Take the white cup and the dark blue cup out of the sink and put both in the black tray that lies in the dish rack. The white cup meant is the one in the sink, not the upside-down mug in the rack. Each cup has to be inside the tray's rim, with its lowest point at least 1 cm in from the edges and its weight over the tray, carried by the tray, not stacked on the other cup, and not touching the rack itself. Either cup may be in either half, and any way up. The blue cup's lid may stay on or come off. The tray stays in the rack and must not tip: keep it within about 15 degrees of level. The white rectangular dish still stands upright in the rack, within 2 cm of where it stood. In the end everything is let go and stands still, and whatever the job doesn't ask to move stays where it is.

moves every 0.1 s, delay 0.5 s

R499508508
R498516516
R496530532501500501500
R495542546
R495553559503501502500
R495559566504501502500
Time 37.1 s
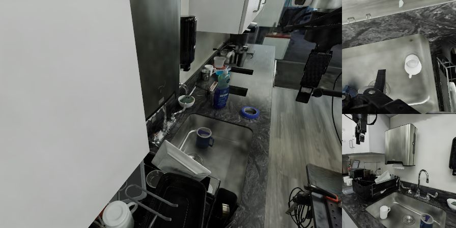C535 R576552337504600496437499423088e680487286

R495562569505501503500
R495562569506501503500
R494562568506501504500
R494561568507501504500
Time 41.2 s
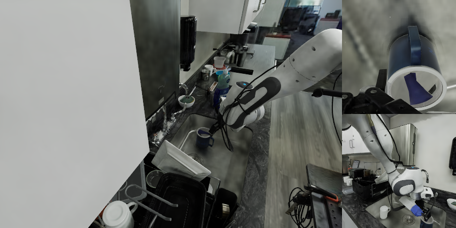C535 R559666433481596521427500431082e620530349

R492521508502498501494
R491517508
R493513507
R493512508
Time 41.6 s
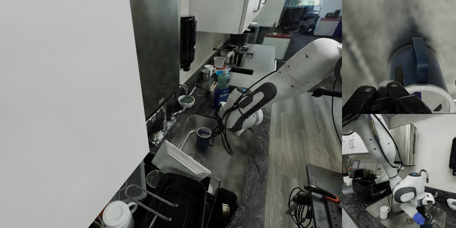C535 R561676434480596519431499428054e621536354

R494511507
R494511507
R496508505
R496508505
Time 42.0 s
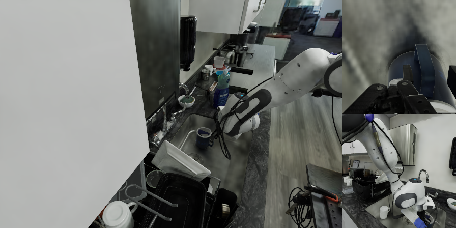C535 R559682435478596519432499427042e620542356

R495507505
R495506505
R495506504
R496506503
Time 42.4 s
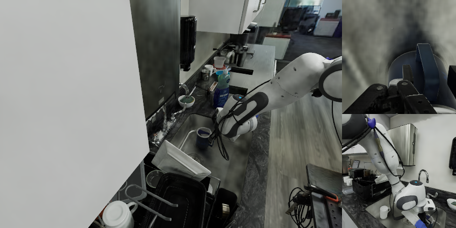C535 R558685437478596519432499427042e619546357

R497505502500499499460
R498503501500499499460
R498502500500499499460
R499501500500499499469
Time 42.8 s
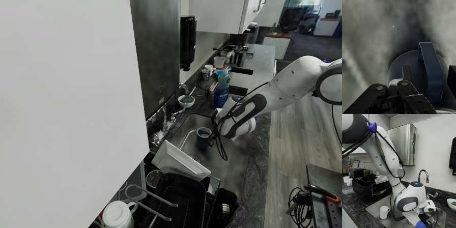C535 R557687438478595520432499427042e619549358

R499500500500499499479
R499500500500499499486
R499500500500499499486
R500500500500500499486
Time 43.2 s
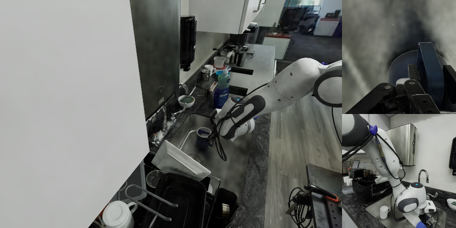C535 R557688438477595520432499427026e619550358

hold
hold
hold
hold
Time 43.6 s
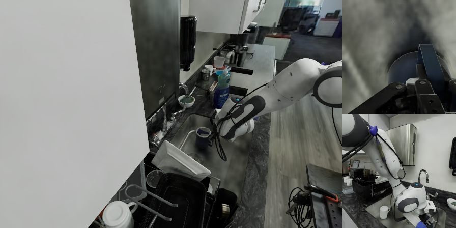C535 R556688438477595520432499426014e619550358

hold
hold
hold
hold
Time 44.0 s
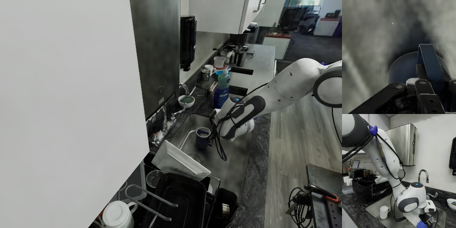C535 R556688438478595520433500426014e619551358

R501489500
R501479500
R501458500
R501437500
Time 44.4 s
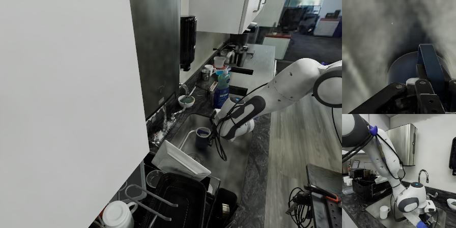C535 R556688438478596520432499427014e619550358

R501415496500498500490
R503401490500497499490
R506396479499494499490
R510396470499491498490
R512402457499487498490
R513408448499483498490
R512416435500480499490
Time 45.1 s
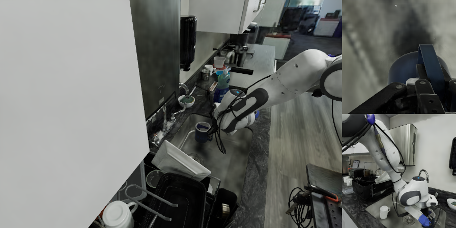C535 R555676441478595520432500426014e620542356

R512422427500477499490
R513428420500476499490
R514433416501475499490
R515435415501475500490
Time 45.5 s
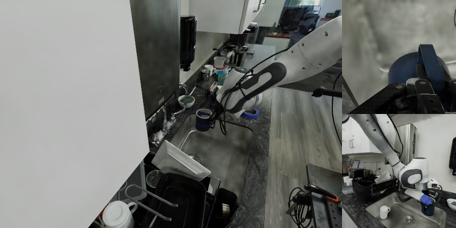C535 R554650438478596518437500422014e625523348

R515436415502475500490
R515437416502476501490
R513437416502476502490
R512437417502477503490
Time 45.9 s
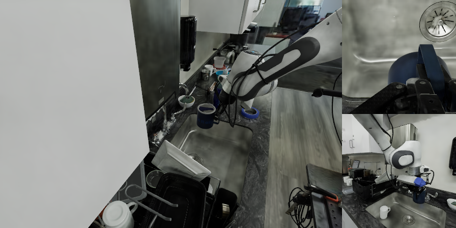C535 R554630421476596512453500412014e633507336

R511438418502476503490
R508441417502476504490
R504444416502476504490
R497450415503476505490
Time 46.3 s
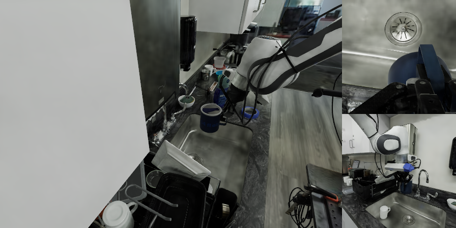C535 R555614399476597507474500403014e643495321

R491456415503477505490
R481466415503477506490
R473475417503477506490
R464486421502477506490
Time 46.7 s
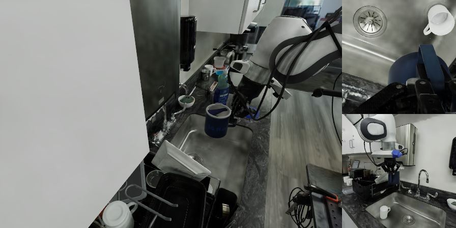C535 R555599377475597501496500400014e653488304

R458495425502478506490
R452504431501481506490
R444510437501483507490
R438518444500487507490
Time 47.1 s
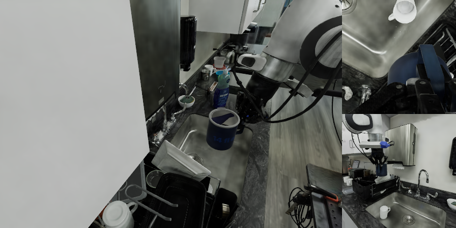C535 R551588352473596497517502402014e661486292

R434525449499491506490
R437527458499495505490
R441527465500498504490
R450521474500499503490
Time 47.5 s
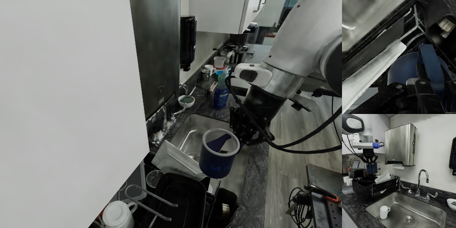C535 R540587329473596494537504407014e661486289

R458515479499499503490
R469505487499499504490
R478497493500500504490
R485492496501500504490
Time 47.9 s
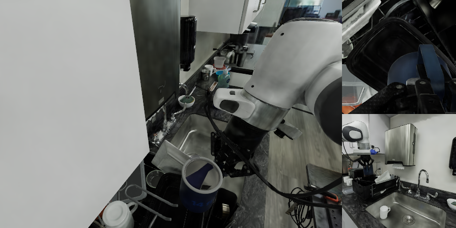C535 R526595313471595491545505411014e651487294

R489490497501499504490
R491490496501499504490
R492491496501499504490
R494493496501499503490
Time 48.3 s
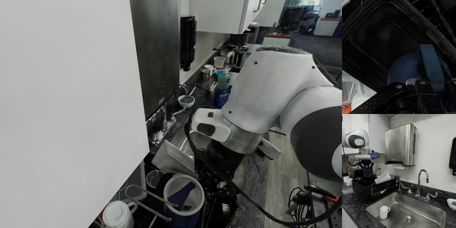C535 R516603308472595490545504411014e641490300

R497495498
R500497500
R501498501
R502499502
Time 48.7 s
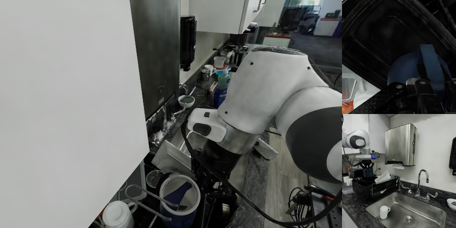C535 R514602308470595490545505411014e639491301

R502499501
R502499501
R502499501
R502499501
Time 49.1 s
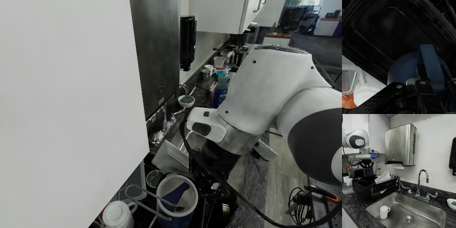C535 R513601307469594490545506411014e639491301

R502500501
R502500501
R503501501
R503501501
R500509496
R497516491
R495525488500499499490
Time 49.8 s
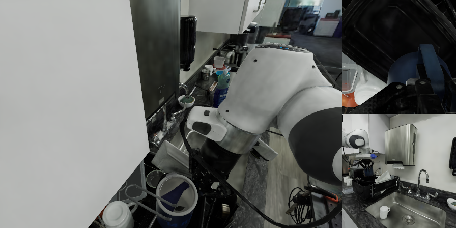C535 R513600307468594491545506411014e640491301

R491531486
R490527488
R489528491
R490526495
R491521496
R491520497
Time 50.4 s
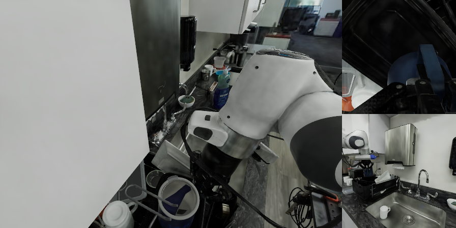C535 R514603306469595492546507412014e639491301

R492518497
R492517497
R493514497
R493514498
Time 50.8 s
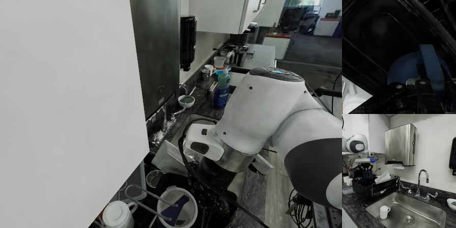C535 R513610304470595491547507412014e635493303

R493514498
R493514498
R493514498
R493514497
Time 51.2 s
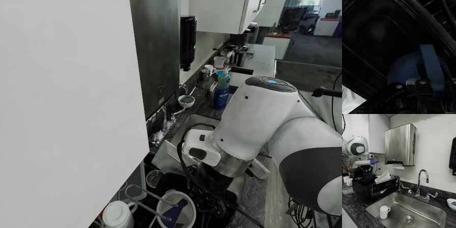C535 R512613304470595491547507412014e633494304

R494511497500501500528
R494509497500501500528
R494507497500501500528
R495507497499501500520
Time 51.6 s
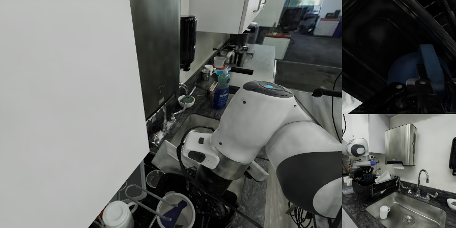C535 R512616304470595491547507412014e631495305

R496508497499501500511
R497509497
R497508498
R498507499
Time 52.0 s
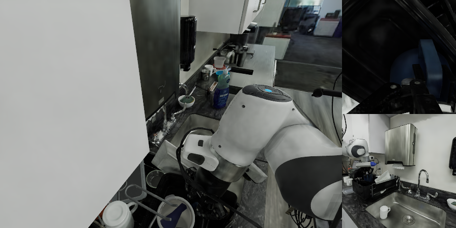C535 R511617304469595492547507412027e630495306

R498504500
R498501501
hold
hold
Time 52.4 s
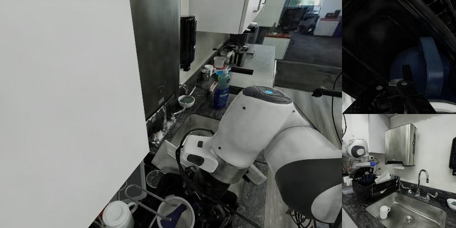C535 R511617303469595492547508412043e630496305

hold
hold
hold
hold
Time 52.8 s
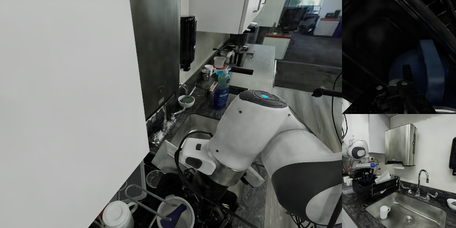C535 R510619303469595491546507412043e629496306

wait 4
R504490501
R507479502
R514461503
R521444504
R531431510
R540426516
R548446535500497498500
R554469550500496498500
R556498562499492498500
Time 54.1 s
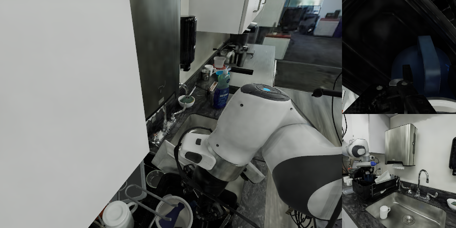C535 R510614305468594492546508411043e631495305

R555516567498487497500
R550533564497482497500
R544542558497479498500
R536553549496477499500
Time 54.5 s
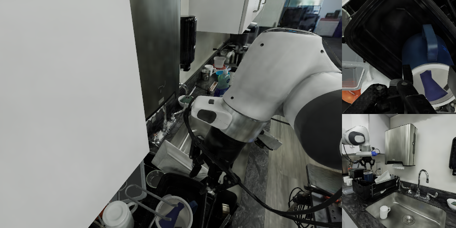C535 R516594312468594492546508412043e644489299

R530562542495476499500
R524571536494476500500
R520575533494476501500
R513577530494477502500
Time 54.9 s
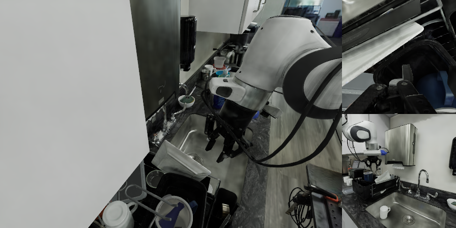C535 R530597334472595490556508417043e649488299

R508579529494477503500
R503581524494477504500
R500584520494477505500
R496585512495480505500
